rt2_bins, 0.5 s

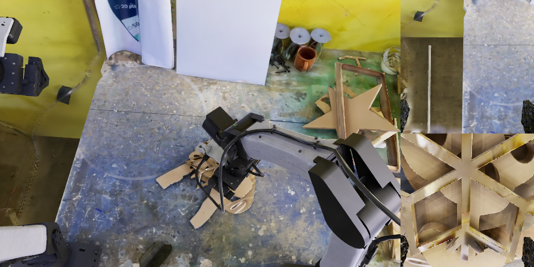R 229 -90 29, 0 0 -100, 83 -55 0, 94. L 279 347 331, 51 -2 -86, -1 -100 1, 94. Camera -79 -32 834, 47 4 -88, 9 -100 0

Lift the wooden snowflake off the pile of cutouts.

0 128 129 129 128 128 128 0 128 128 128 128 128 128 0
